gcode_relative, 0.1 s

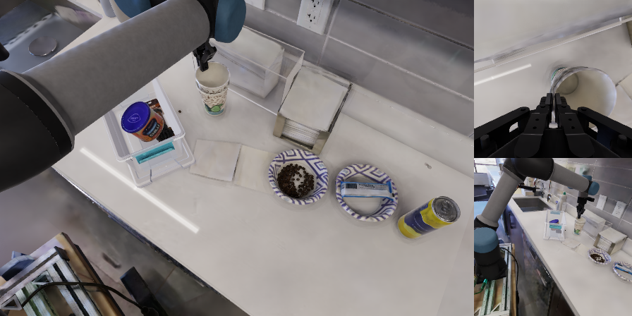R 677 227 145, -2 -11 -99, -21 -97 12, 4. Camera 302 -206 725, 35 29 -89, 65 -76 0

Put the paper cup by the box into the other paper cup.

G91 G1 X0.0 Y0.0 Z0.0 A0.0 B0.0 C0.0 S24.1
